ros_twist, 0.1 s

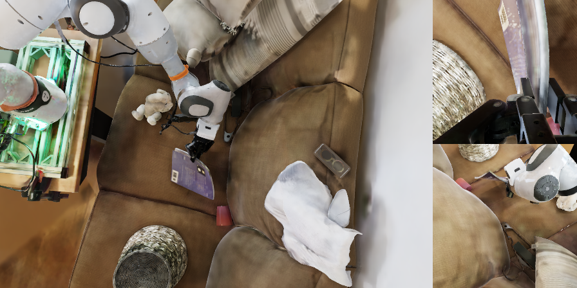R 512 -119 272, -24 -67 -70, 69 39 -61, 18. Camera 612 -225 1406, -2 15 -99, 100 10 0

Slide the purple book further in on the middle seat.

twist: {linear: {x: -0.120, y: 0.040, z: -0.023}, angular: {x: 0.04, y: 0.18, z: -0.66}}
gripper: {position: 0.000}
